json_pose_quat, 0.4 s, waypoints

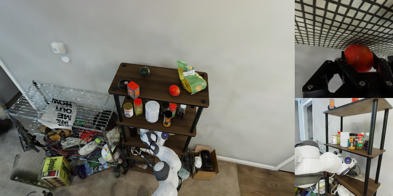R 857 96 35, 63 46 -63, -59 81 0, 55. Camera -20 -75 1469, 63 15 -76, 23 -97 0
{"arm": {"position": [0.857, 0.096, 0.035], "rotation": [0.411, -0.281, 0.857, 0.133], "gripper": 0.055}}

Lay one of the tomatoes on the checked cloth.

{"arm": {"position": [0.850, 0.088, 0.044], "rotation": [0.410, -0.280, 0.857, 0.139], "gripper": 0.069}}
